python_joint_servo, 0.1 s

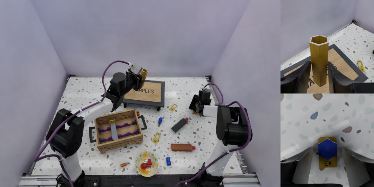R joints -7 109 55 10 13 13, 444 -390 19, 66 -31 -69, -44 -90 -2, 57. L joints -31 106 76 27 9 5, 485 -7 265, 77 -63 -6, -63 -77 -7, 30. Camera -110 21 871, 62 -2 -78, -2 -100 2
right.servo_j([-0.122, 1.908, 0.967, 0.171, 0.230, 0.229])
right.gripper.move(0.057)
left.servo_j([-0.537, 1.848, 1.323, 0.472, 0.152, 0.079])
left.gripper.move(0.030)

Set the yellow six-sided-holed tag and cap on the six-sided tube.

right.servo_j([-0.125, 1.919, 0.973, 0.169, 0.223, 0.233])
right.gripper.move(0.058)
left.gripper.move(0.000)
